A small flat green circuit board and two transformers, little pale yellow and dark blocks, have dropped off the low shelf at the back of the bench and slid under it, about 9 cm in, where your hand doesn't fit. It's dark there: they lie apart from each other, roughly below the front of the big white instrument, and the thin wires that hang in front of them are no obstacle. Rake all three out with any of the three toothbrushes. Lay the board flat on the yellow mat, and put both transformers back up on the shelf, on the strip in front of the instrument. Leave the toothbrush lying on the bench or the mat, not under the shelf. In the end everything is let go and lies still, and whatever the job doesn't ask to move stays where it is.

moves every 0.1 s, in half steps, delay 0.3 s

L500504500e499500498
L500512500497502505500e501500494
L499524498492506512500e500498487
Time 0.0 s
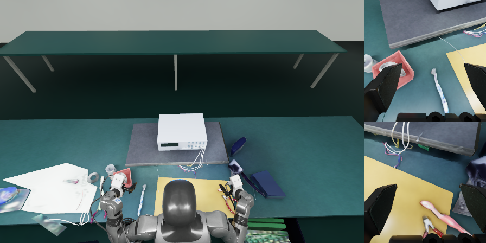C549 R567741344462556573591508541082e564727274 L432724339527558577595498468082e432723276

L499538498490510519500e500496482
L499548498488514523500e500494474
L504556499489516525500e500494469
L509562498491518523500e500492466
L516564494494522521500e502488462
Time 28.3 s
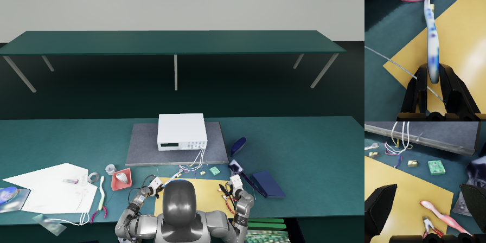C549 R567741344462556573591508541082e564727274 L475772346561563548562499422014e435726283

L494502433503506500490
L491508430501506502490
L494522448
L497530477500502503490
L497532490
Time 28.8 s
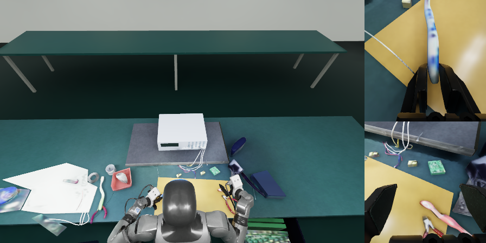C549 R567741344462556573591508541082e564727274 L473773330563563545559499420014e432722273

L495530488
L497520490497500503523
L497512490497500503523
L498508491497500503517
L498508491
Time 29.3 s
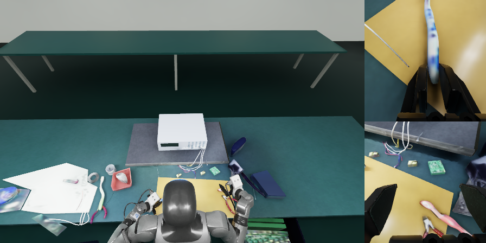C549 R567741344462556573591508541082e564727274 L473777328563563546559500419019e433722270

L500508490
L500508490
L498506491
L502480499497500500505
L507456505497500500505
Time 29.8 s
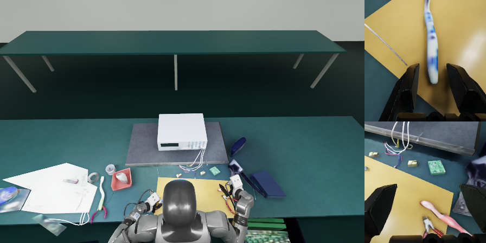C549 R567741344462556573591508541082e564727274 L473777328563563546559500419036e433722270

L510436512497500500508
L513432515499498498506
L508456509
L503480503
hold
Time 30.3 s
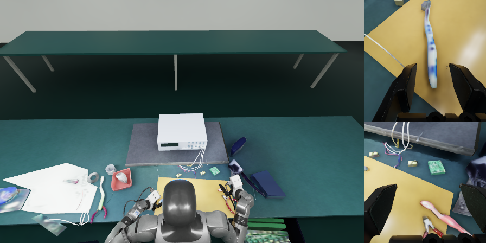C549 R567741344462556573591508541082e564727274 L474768329562564545558501418045e431719271

hold
hold
hold
hold
hold
hold
